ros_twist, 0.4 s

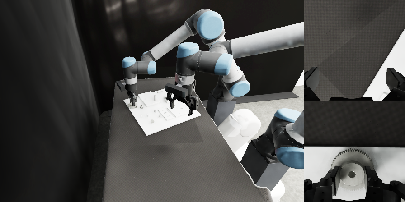R 666 -222 39, 0 0 -100, 32 -95 0, 31. L 449 119 207, 0 0 -100, 71 -70 0, 85. Camera 672 709 696, -12 -81 -57, -99 15 -1

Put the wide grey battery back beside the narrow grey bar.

right_twist: {linear: {x: -0.001, y: 0.001, z: 0.002}, angular: {x: 0.00, y: -0.01, z: 0.00}}
right_gripper: {position: 0.050}
left_twist: {linear: {x: 0.000, y: 0.000, z: 0.000}, angular: {x: 0.00, y: 0.00, z: 0.00}}
left_gripper: {position: 0.085}
